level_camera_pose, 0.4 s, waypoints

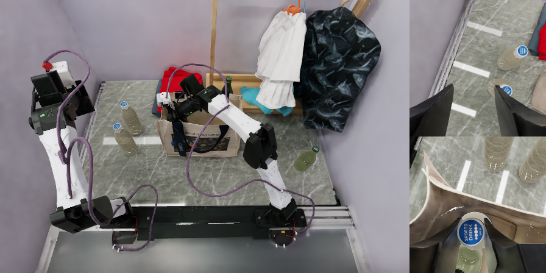R -136 768 497, -83 48 -27, -29 3 96, 32. L -413 610 476, -28 58 77, 94 0 35, 55. Camera 961, 1 86 51, 100 -1 0
R466692374417548473471503596032 L397652369472558577594500535055

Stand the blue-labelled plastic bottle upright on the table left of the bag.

R466688374415546473470501595000 L397652369472558577594500535056
